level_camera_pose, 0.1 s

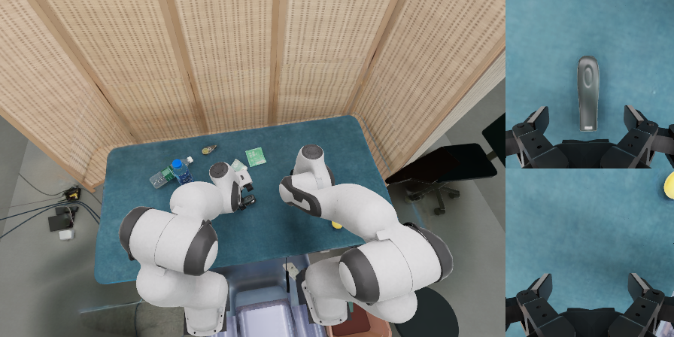R 179 1091 464, 0 100 -1, 40 -1 -91, 85. L -84 1161 463, 16 98 7, 41 -1 -91, 85. Camera 1250, -2 88 47, 100 2 0
R545773366500600499540499409085 L479790366516598507541499409085

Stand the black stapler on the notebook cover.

R545772367500600500540500409085
